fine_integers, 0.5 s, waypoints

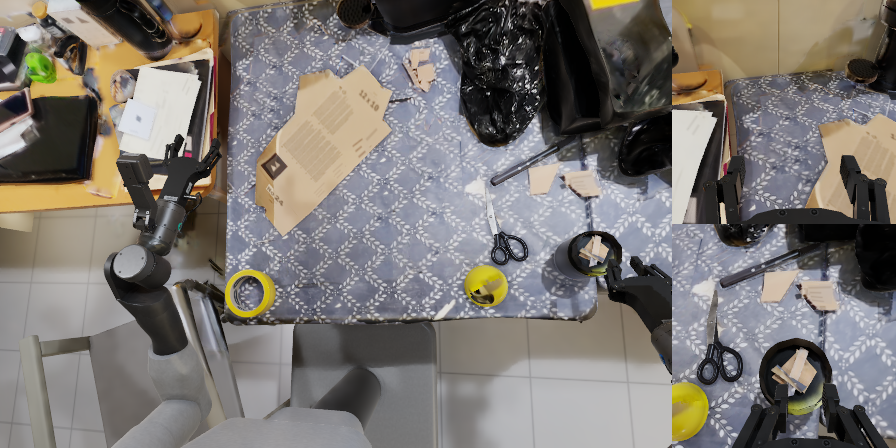R 350 -513 198, 69 8 -72, 11 -99 -1, 26. L 569 231 244, 95 -15 -26, -15 -99 1, 72. Camera 288 -198 956, 16 20 -97, 3 -98 -20
35032,-51278,19827,-28619,-1524,-11601,2622,56906,23132,24445,24157,-1746,18466,7240

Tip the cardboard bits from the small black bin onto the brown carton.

33511,-53724,18884,-29185,-1332,-10743,2550,56906,23132,24446,24157,-1746,18466,7240
